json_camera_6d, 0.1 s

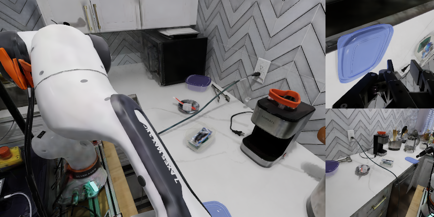R 80 300 445, 34 8 94, -41 -88 23, 32. Camera 583, -2 -82 -58
{"arm": {"position": [0.080, 0.300, 0.445], "rotation": [-0.844, 0.465, 0.267, -0.415, -0.882, 0.225], "gripper": 0.032}}

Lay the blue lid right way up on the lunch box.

{"arm": {"position": [0.065, 0.324, 0.422], "rotation": [-0.783, 0.085, 0.616, -0.114, -0.994, -0.007], "gripper": 0.032}}
